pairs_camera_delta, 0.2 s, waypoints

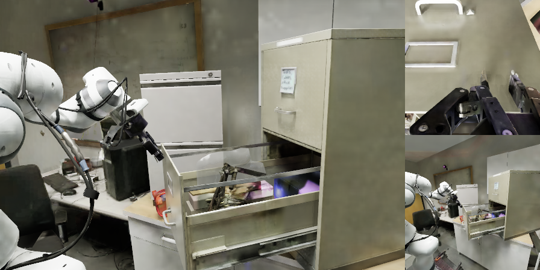R -148 74 932, 55 77 31, -24 -21 95, 32. Camera 680, -5 -97 -23

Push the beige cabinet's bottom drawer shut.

position x=+23 y=-6 z=+15 rotation rx=+0.1 ry=-1.8 rz=-0.5 grip=-1
